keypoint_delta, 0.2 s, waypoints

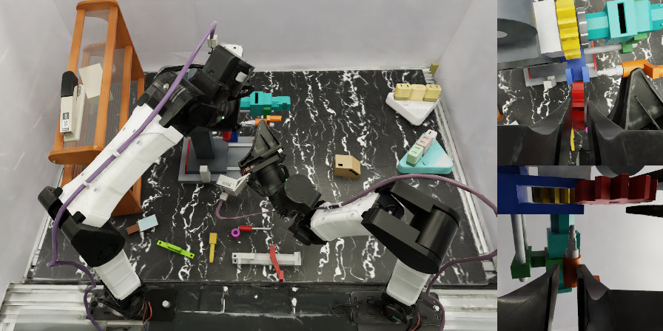R 2 670 502, -48 -23 84, 0 -97 -26, 18. L -67 612 490, 10 70 70, 99 0 -14, 12. Camera 921, -3 85 52, 100 4 0

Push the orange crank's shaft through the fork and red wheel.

R500500500500483495500517505 L501506506484504500507503496
